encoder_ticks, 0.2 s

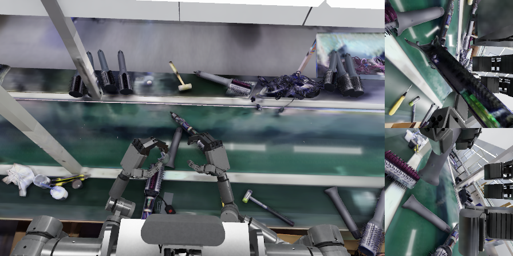R joints -105 98 -152 96 38 45 151, 412 -18 240, 20 88 -43, -98 14 -17, 62, tips -59 -56 143, -75 -126 141, -52 -147 140, -6 -90 65. L joints -68 -96 -84 99 -144 -53 -65, 381 108 255, 2 -86 -52, 93 -17 32, 28, tips -56 91 120, -64 135 124, -33 138 122, -11 105 33. Camera -14 -9 1227, 48 -1 -87, 3 -100 2
852,3161,314,3142,2478,2557,3765,62,-59,-56,143,-75,-126,141,-52,-147,140,-6,-90,65,1272,959,1096,3169,414,1441,1310,28,-56,91,120,-64,135,124,-33,138,122,-11,105,33

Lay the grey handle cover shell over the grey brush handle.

852,3161,314,3142,2478,2557,3765,64,-59,-56,143,-75,-126,141,-52,-146,140,-6,-90,64,1281,923,1106,3168,413,1462,1318,26,-56,91,120,-64,135,124,-33,138,122,-11,105,32
